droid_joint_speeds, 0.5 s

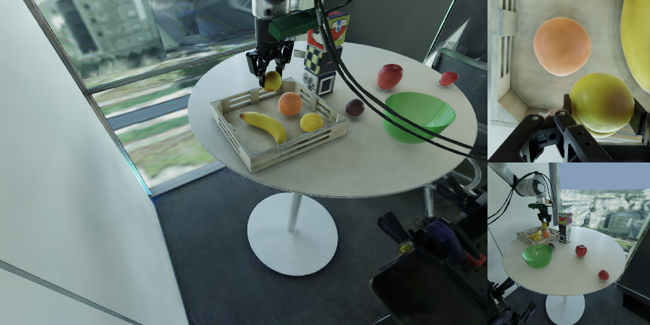R joints 14 40 4 -78 -3 119 12, 704 204 115, 0 -1 -100, -13 99 -1, 56. Camera 162 535 449, 63 -26 -73, -45 -89 -7

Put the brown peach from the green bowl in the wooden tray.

[0.01, 0.13, 0.00, 0.04, -0.01, 0.09, 0.01, 0.82]
